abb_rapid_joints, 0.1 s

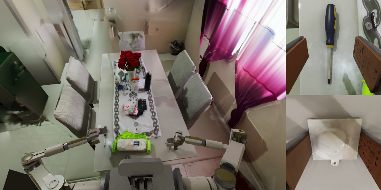R joints -34 46 -110 -121 -77 63, 371 -291 12, 0 -1 -100, -11 99 -1, 53. L joints 23 37 -118 -44 74 -78, 488 336 129, 41 4 -91, 10 -100 0, 53. Camera -73 -2 1302, 64 -2 -77, -4 -100 0
T_ROB_R: MoveAbsJ [-33.7,45.8,-109.6,-121.3,-77.0,63.3], vmax, fine, tool0;
T_ROB_R: g_MoveTo 53.4;
T_ROB_L: MoveAbsJ [23.4,36.8,-118.3,-44.4,73.9,-77.7], vmax, fine, tool0;
T_ROB_L: g_MoveTo 52.5;

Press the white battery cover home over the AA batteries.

T_ROB_R: MoveAbsJ [-31.3,45.0,-111.6,-119.2,-78.4,63.8], vmax, fine, tool0;
T_ROB_R: g_MoveTo 45.6;
T_ROB_L: MoveAbsJ [23.9,36.9,-118.2,-44.0,74.1,-77.7], vmax, fine, tool0;
T_ROB_L: g_MoveTo 52.1;
